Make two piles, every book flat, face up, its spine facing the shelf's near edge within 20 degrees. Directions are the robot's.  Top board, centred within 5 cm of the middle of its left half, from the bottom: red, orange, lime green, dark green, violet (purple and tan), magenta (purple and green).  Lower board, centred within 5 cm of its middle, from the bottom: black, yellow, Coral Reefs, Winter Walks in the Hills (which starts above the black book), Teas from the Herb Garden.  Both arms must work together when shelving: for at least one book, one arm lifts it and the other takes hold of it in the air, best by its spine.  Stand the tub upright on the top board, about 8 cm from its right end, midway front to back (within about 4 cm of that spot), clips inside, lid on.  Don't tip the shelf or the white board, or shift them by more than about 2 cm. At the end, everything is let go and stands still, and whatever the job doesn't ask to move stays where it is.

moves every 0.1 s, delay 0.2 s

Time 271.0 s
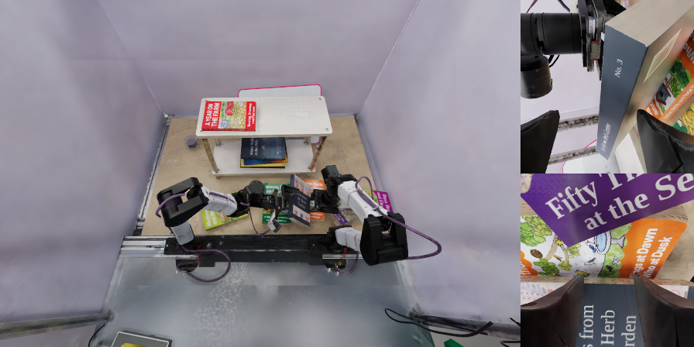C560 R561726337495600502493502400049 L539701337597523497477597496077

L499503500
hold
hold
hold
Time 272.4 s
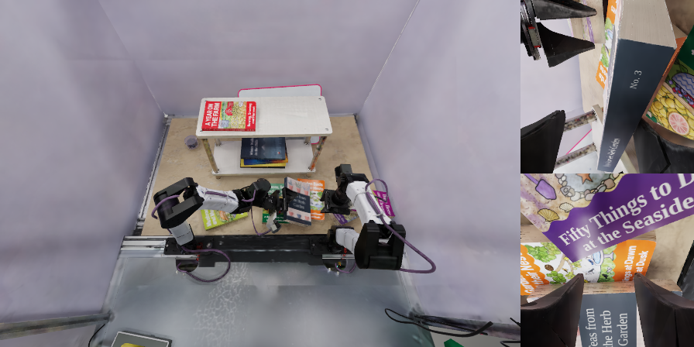C560 R572722334501600499489499401049 L539708337588547496452588496064

R506494505501498497500 L497504498509502527492
R505495505501498497500 L497504498507502521495
R504498502 L498507498505502514500
R502500500 L494513498503502509482
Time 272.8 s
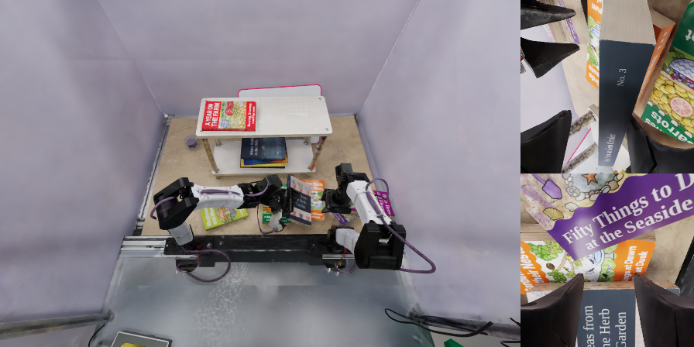C560 R572720335502600500490500400049 L539706337578563498437578502053

L494514498502502505482
L496509498501502502469
L495509499501501500481
L494509499501501499469
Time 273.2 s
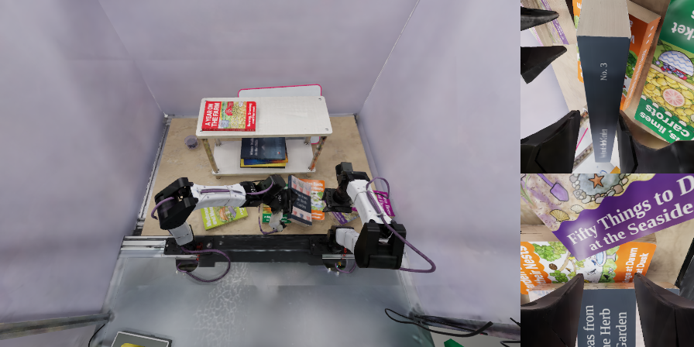C560 R573720335504600499492500400049 L538708337572569499431572504034

L494508499501501498478
L494506498500502499479
L496505498500502500479
L496503497500502501479
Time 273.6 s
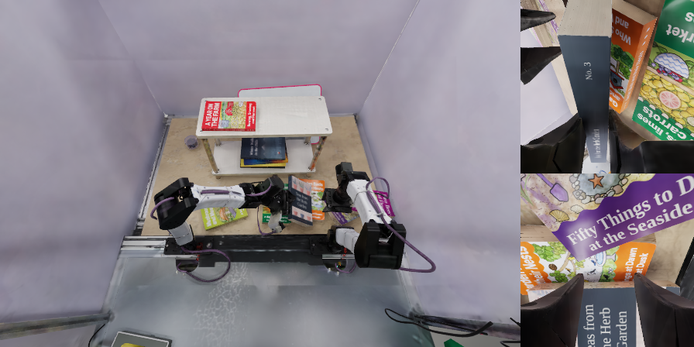C560 R573720335504600499492500400049 L537709337574568500433574505021

L496503497
L496503497
L496503497
L496503497
L497503497
L497503498
L497503498
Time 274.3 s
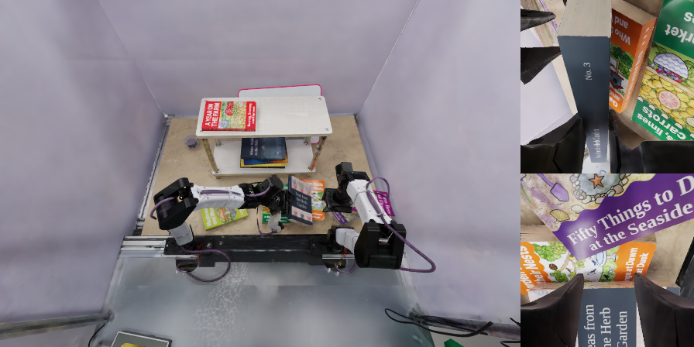C560 R573720335504600499492500400049 L537709337574567500433574506021

L497503498
L497503498
L498503498
L498502499
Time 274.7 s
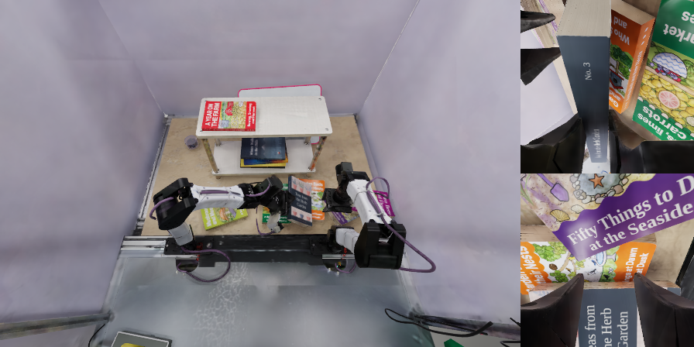C560 R573720335504600499492500400049 L537709337574567499433574507021

L498502499
L498502499
L498502499
L499502499
L499502499
L499502499
L499502499
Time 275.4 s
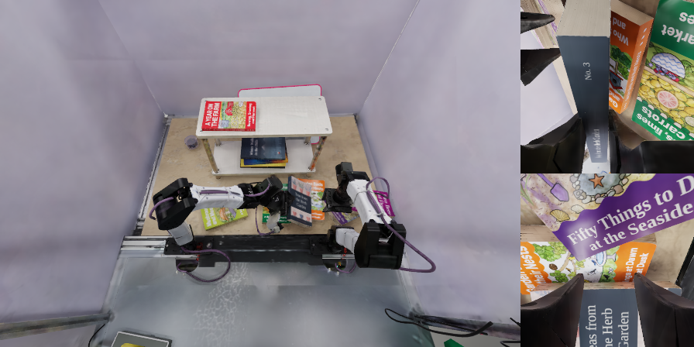C560 R573720335504600499492500400049 L537709336574568499433574507021

L499502499
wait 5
L499486500
L499472500
L498460505502495498490
L499453510504489495490
L505457513505489492490
L511459515506490490490
L518460514507494488490
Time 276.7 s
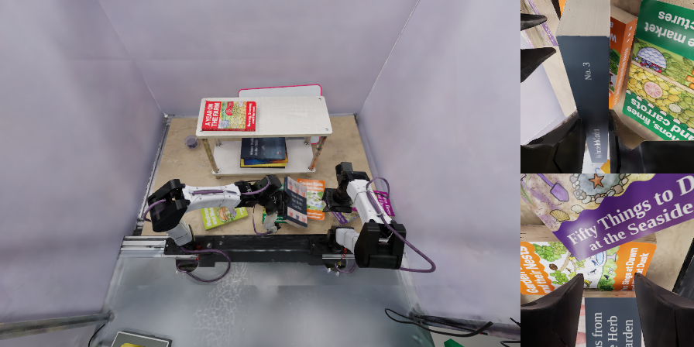C560 R573720335504600499492500400049 L530707335567574500426567502021

L521460513507495487490
L522460512507496486490
L522459512507496486490
L522460511507497486490
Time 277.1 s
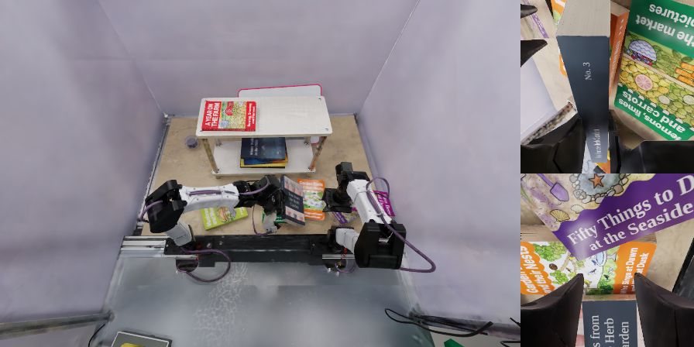C560 R573720335504600499492500400049 L529707336566575502425566500021

L521463509506499486490
L518470507505500488490
L514478505504501490490
L511485504503501492490
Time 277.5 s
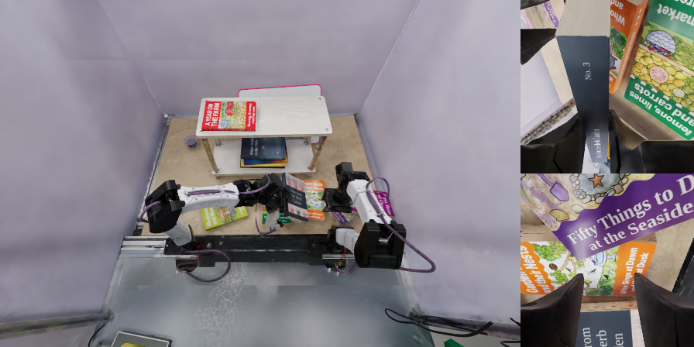C560 R573720335504600499492500400049 L532701338570571506429570500021

L508490503502501494490
L506493502502501496490
L503497501
L501499500
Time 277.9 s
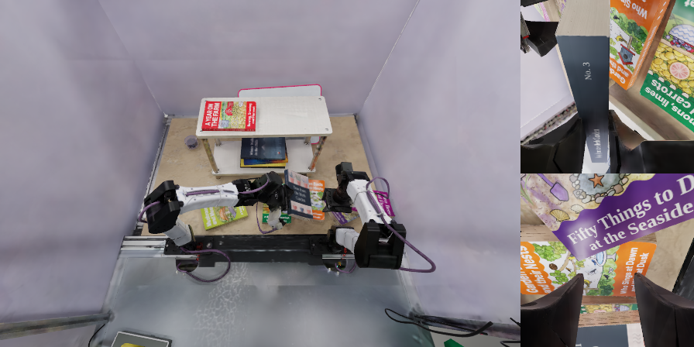C560 R573720335504600499492500400049 L535698339574567508433574502021

hold
L499502499
L499502499
L499502499
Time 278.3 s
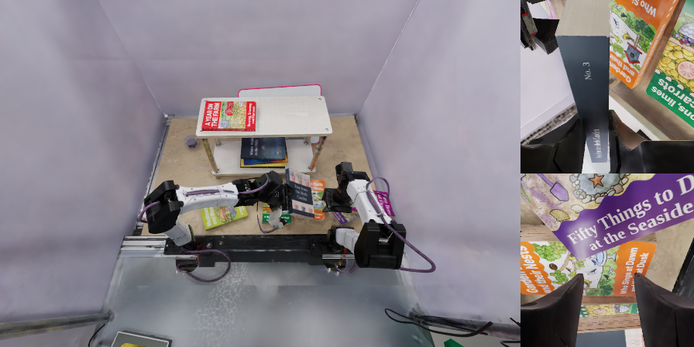C560 R573720335504600499492500400049 L535697339575566508434575502021

L499502499
L499502499
L499502499
L499502499
L499502499
L499502500
L489494504502492499490
L480486508505485497490
L475479513508478495490
L473477517509474494490
L478480522509471493490
L480484526508470493490
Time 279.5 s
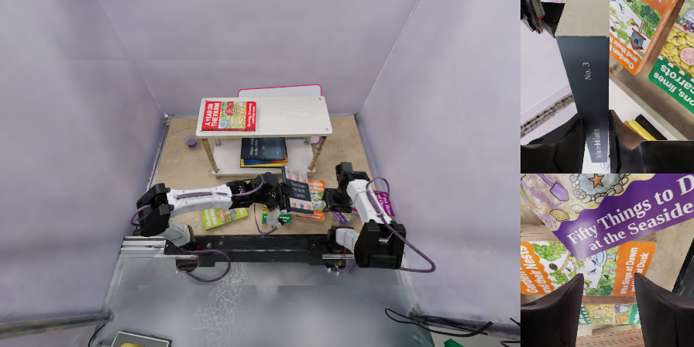C560 R573720335504600499492500400049 L531691340576562518436577501021

L481488529508468492490
L482489531508468491490
L482488533509467490490
L482488534509467490490
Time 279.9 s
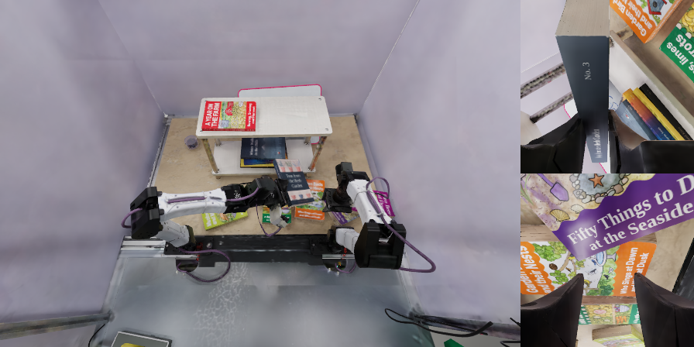C560 R573720335504600499492500400049 L528684344574555539443582494021

L482492536509467490490
L483498537508467490490
L483503539508466491490
L482504539508466490490
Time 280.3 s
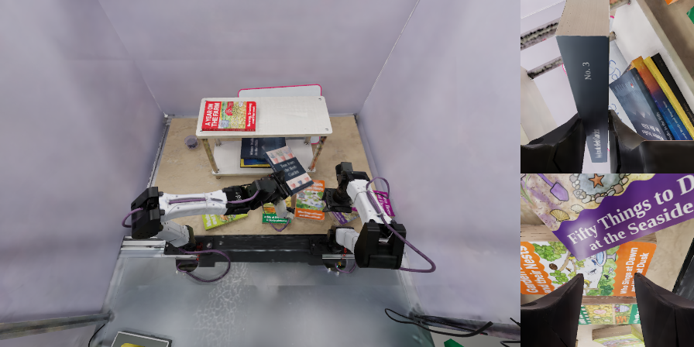C560 R573720335504600499492500400049 L524678353566543562454588488021

L480501541508466489490
L479497542509465488490
L478493542510465487490
L477491543510464486490
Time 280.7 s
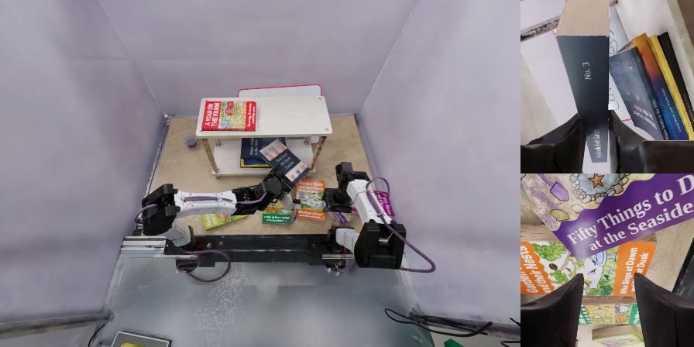C560 R573720335504600499492500400049 L523681360554537576461591484021

L475491541511464486490
L473493539510464486490
L472496537510465486490
L470499536510465487490
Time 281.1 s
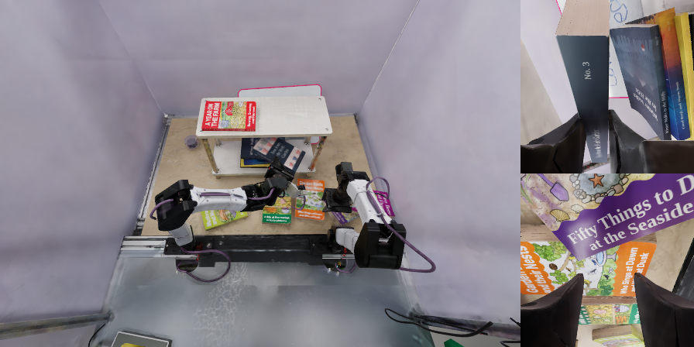C560 R573720335504600499492500400049 L520679370536525590475595483021

L469501534510465487490
L469503532510465488490
L474518526507472491490
L478532520505478493490
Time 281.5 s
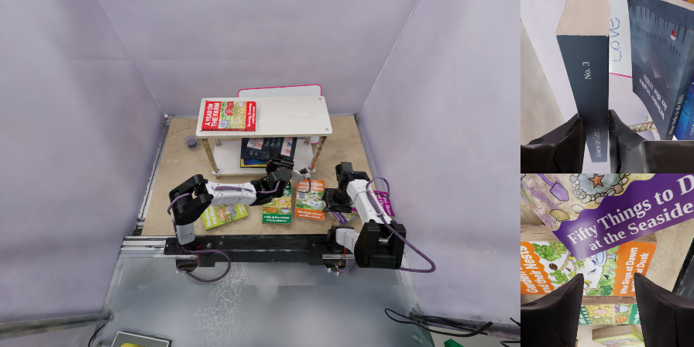C560 R573720335504600499492500400049 L516678381514514598490599487021

L483536513502485497490
L487539510501489499490
L488537508500492500490
L488535507500493500490
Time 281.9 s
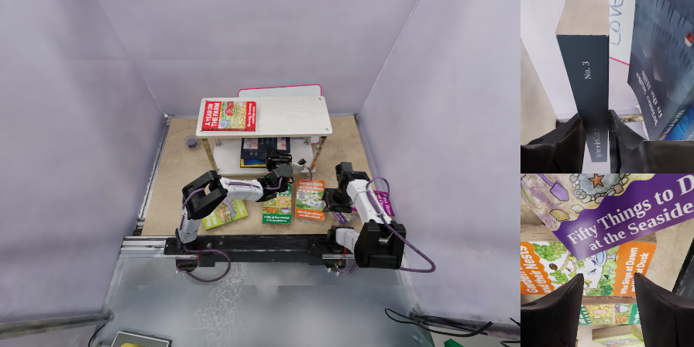C560 R573720335504600499492500400049 L513684387499508600499600492021

L487534506499493502490
L487535506498493504490
L487535505498494505490
L487535504497494505490
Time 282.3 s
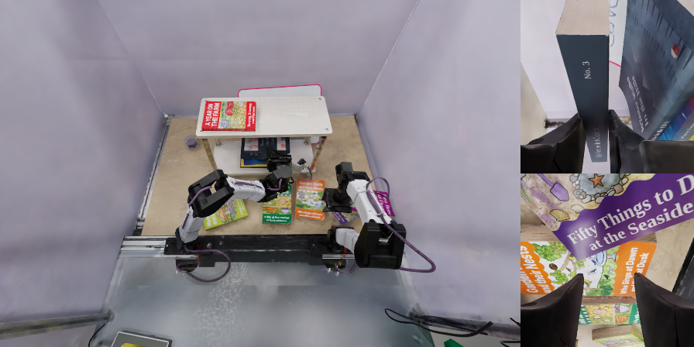C560 R573720335504600499492500400049 L513687389498506600504600494021

L487534504497494505490
L487533503497495506490
L487533503497495506490
L487533503497495506490
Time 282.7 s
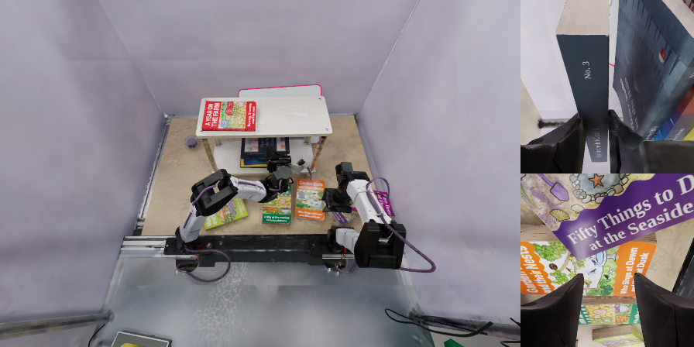C560 R573720335504600499492500400049 L513690390497505600505600495021

L487531503497495506490
L487529502496495507490
L487527501496495507490
L487525501496496507490
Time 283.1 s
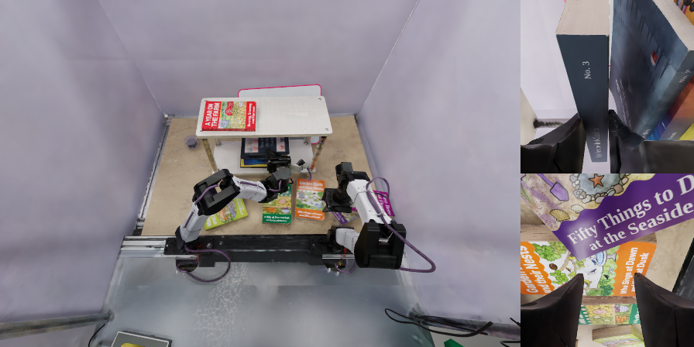C560 R573720335504600499492500400049 L513692390496505600506600495021

L487525501496496507490
L487526501496496507490
L489524500497496507490
L492518500497496505490
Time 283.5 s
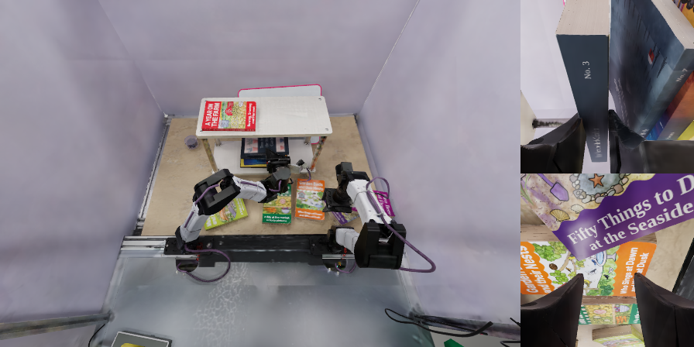C560 R573720335504600499492500400049 L512694391496506600504600494021

L495509499499497503490
L495506498499497501490
L495506498
L495506498
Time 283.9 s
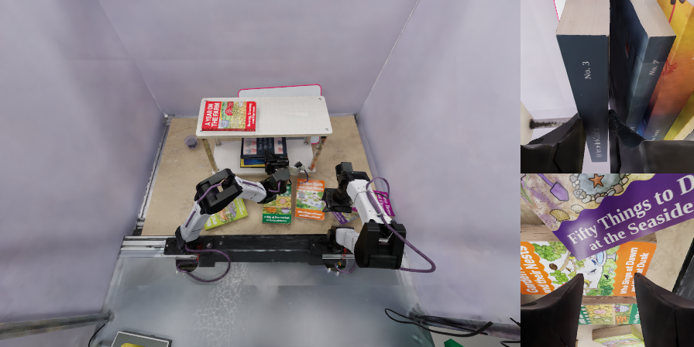C560 R573720335504600499492500400049 L511697391494507600500600493021

L496506499
L497505499
L497505499
L498505499
L498504499
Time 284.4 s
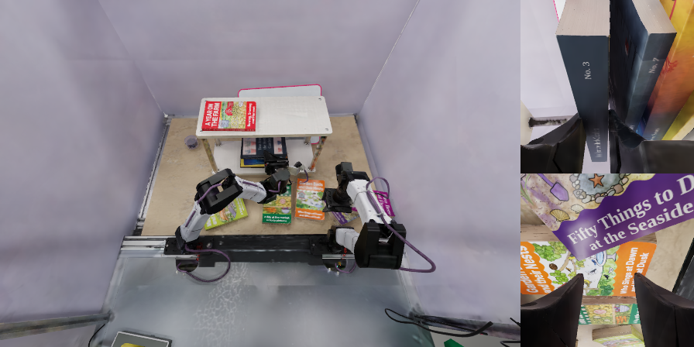C560 R573720335504600499492500400049 L510697391493507600501600493021

L499504499
L499503500
L499503500
L499503500
L499503500
L499503500
L500503500
L499502500
L500502500
L500502500
L500502500
L500502500
R506495507500492500500 L499501501491501501490
R512489514501484500500 L499501503483501501490
R518487520501477499500 L499499504475501500514
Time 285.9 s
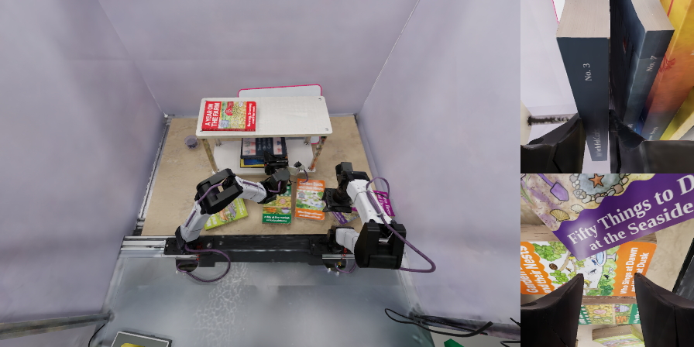C560 R573720335504600499492500400049 L510697391492507599501600493021

R520487521501471499500 L500498506471502500505
R521491519500468499494 L498503506467504500518
R522494518500467499494 L501496505467505498510
R524496519500466499493 L503495494474506496510
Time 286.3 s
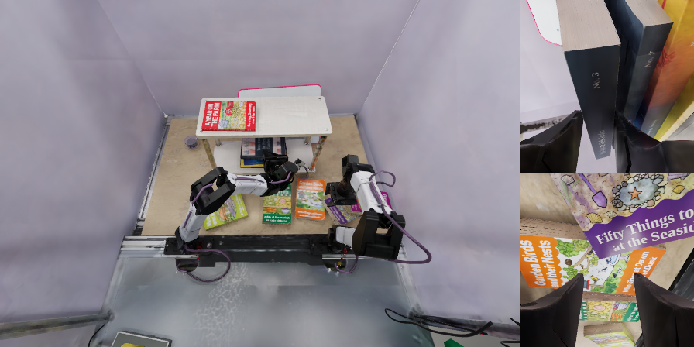C560 R578716341504600500507500400048 L509698392488525596499597475030

R525497520501466499500 L503500482481507496500
R526498521502466499494 L505502473488507497500
R526498522502466499500 L509502468491508497500
R526499522502466499494 L512508469493508497500
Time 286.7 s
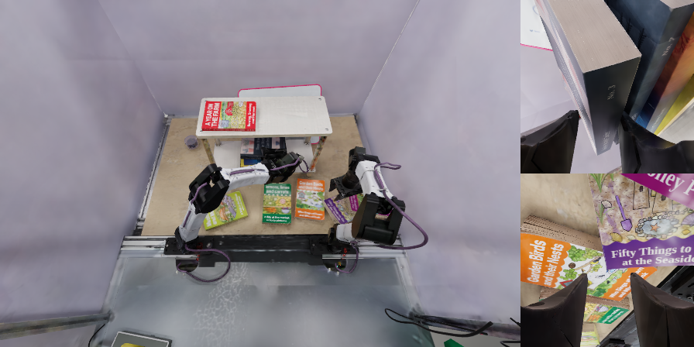C560 R585715346504600499534498406041 L506698392485542589501590457039

R527499522502466499500 L515514470494509496500
R526500521503468500495 L518506465496508494500
R525500519503469500500 L520500459497508491500
R520500516503474500500 L521500455496508491500
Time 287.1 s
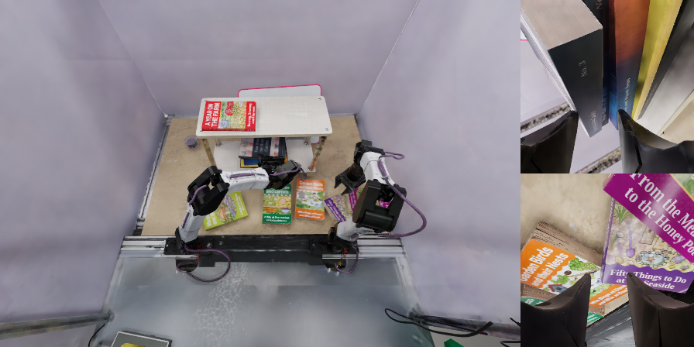C560 R593715353504600501562498421034 L503702384481545588497589454040

R521500518502473499500 L521499464495509492500
R524501519502472499500 L519498477494508492500
R527502522502470499495 L516494489495507492500
R529503521502469500495 L516492494495506492500
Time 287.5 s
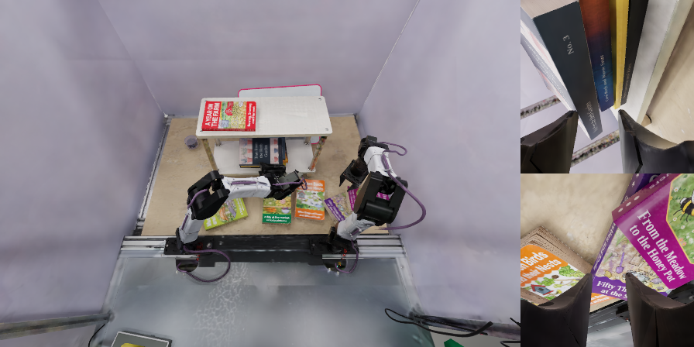C560 R598714357504600502578499438032 L505704374483545588496589454040

R521502515502476500500 L516491494496507492500
R520503515503477500500 L517491495496507492500
R517503513502478500500 L517490495496507492500
R518503514502479500500 L516492496497506493500
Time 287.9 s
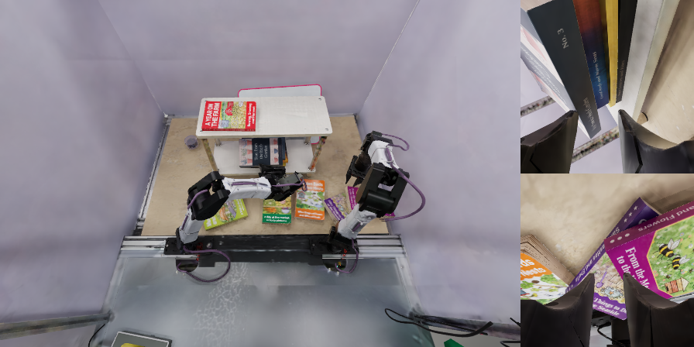C560 R605715361503600502589498455027 L504705374483546587497588453040

R514503512502484500500 L514495497498505495500
R512504509502486500500 L510497499499503497500
R511504509503487500500 L505496503
R511504510503487500500 L501495504
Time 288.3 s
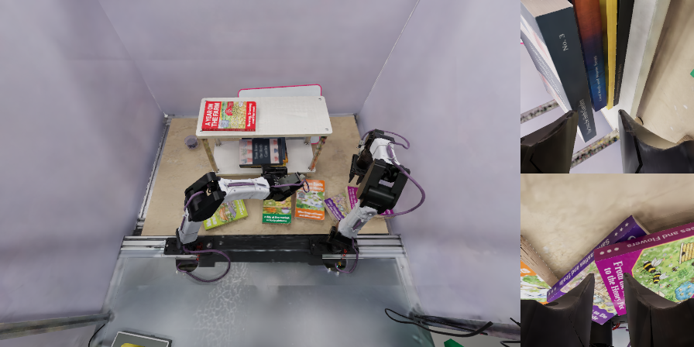C560 R609716363502600502596498471027 L508704372491551586499586449040

R512505511503488500500 L500494504502499499500
R512505511503488500500 L500495504
R512505511503488500500 L499495504
R510504510503491500500 L499495503
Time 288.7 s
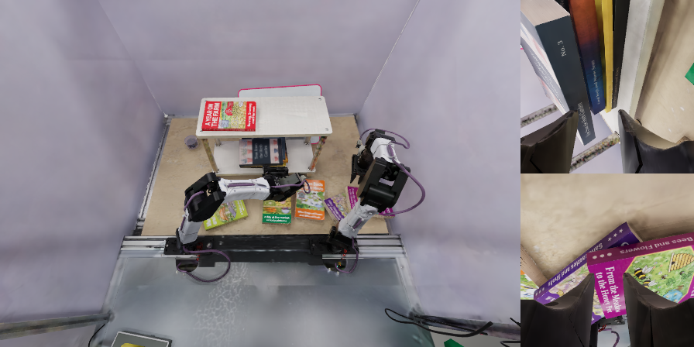C560 R611717364502600503598499479027 L509704372492551586499586449040

R507502509503493500500 L498496503
R505501508503496500500 L498497502
R504501507503497501500 L497498501
R504501507503498501500 L498499500
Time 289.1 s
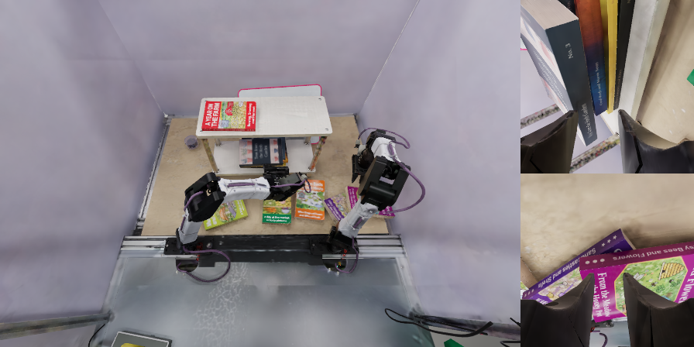C560 R613718365502600503599499486027 L509703372493551586500586449040

R504501506503498501500 L498499500
R503501506
R501501504
R500500503
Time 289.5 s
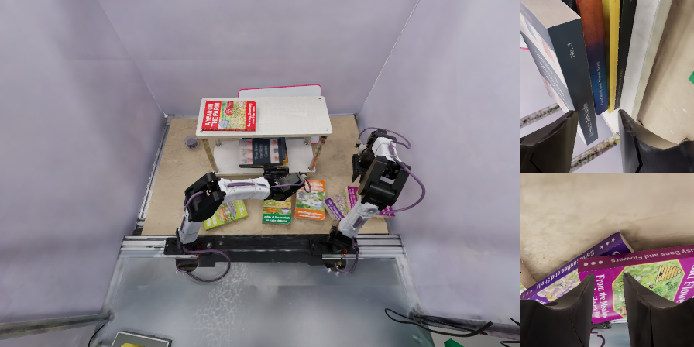C560 R614718366501600504599499487027 L509702372492550586500587450040

hold
hold
hold
hold
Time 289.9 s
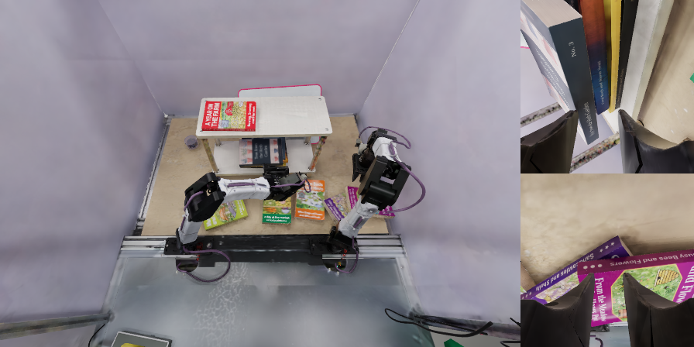C560 R614718367501600506599500488027 L509702372492550587500587450040

hold
R499510499499499500500
R498520499
R497529498499498500500
R495536495498497500500
R495528494498497500500
R497518496
R498508498
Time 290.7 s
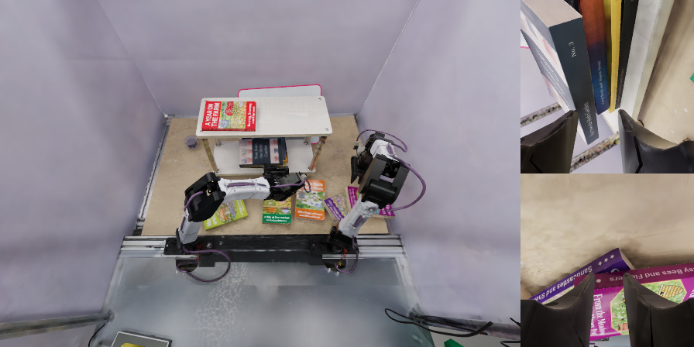C560 R614725367501600505599500489027 L509702372492550587500587450040

R497505497
R494505484499497500500
R491505472498496500500
R486502467498488500500
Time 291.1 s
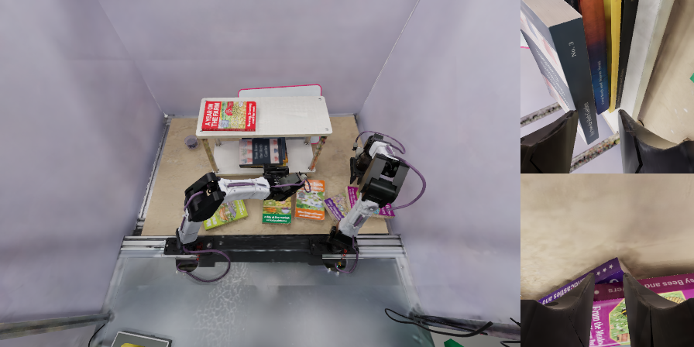C560 R614728368501600507599499490027 L509702372492550587500587450040

R485492472501481499500
R482492472500477499500
R483494470498477500500
R485496471496480500500
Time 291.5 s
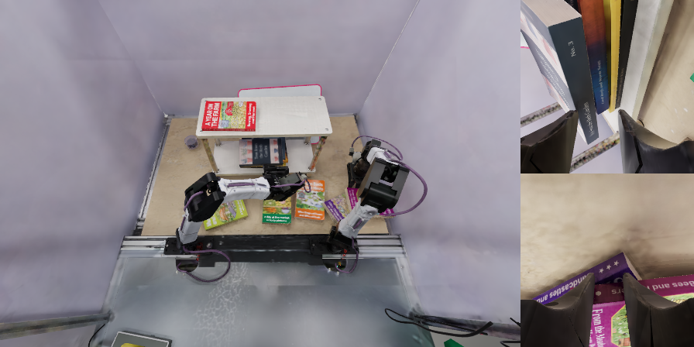C560 R611729362500600508600500500027 L509702372492550586500587450040

R491496478496486500500
R493497480496488500500
R493498480497490500500
R492498478497491500500
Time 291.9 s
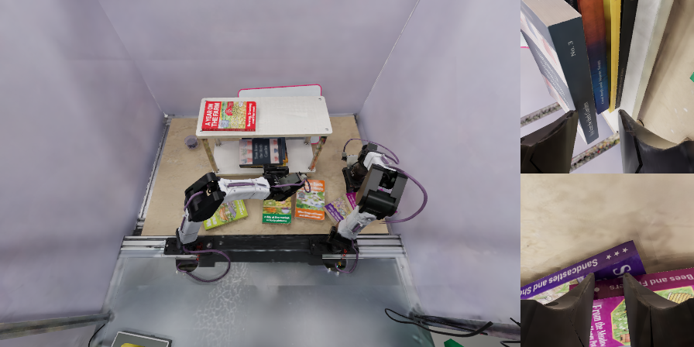C560 R608728357499600508598499518027 L509702372492550586500587450040

R492497478497491500500
R493498480497491500500
R493498480497491500500
R494498482497494500500
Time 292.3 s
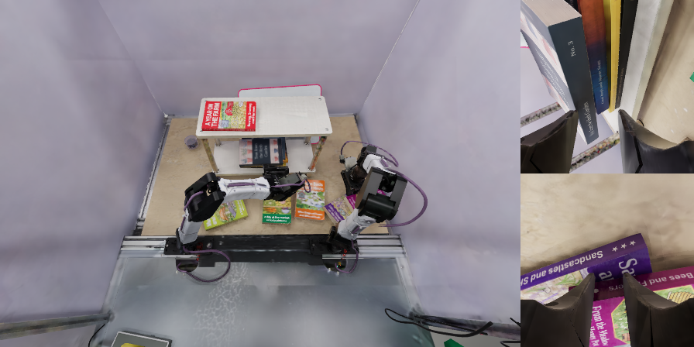C560 R607728353499600508597499526027 L509702372492550586500587450040

R494498485497496500500
R495498488497498500500
R495499488497499500500
R495499488497499500500
